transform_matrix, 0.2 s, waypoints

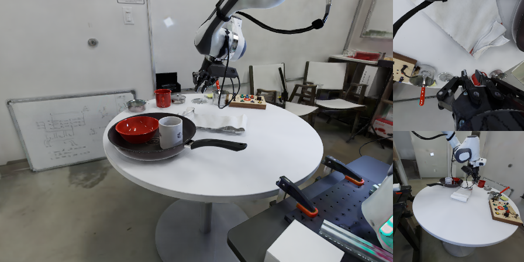R 795 -45 124, 41 13 -90, 6 98 16, 32. Camera -18 480 402, 75 -47 -45, -52 -85 2
matrix: -0.910 0.056 0.411 0.795 0.118 0.985 0.127 -0.045 -0.398 0.164 -0.903 0.124; gripper: 0.032

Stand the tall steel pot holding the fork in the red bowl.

matrix: -0.881 0.074 0.468 0.826 0.116 0.991 0.063 -0.088 -0.459 0.110 -0.882 0.120
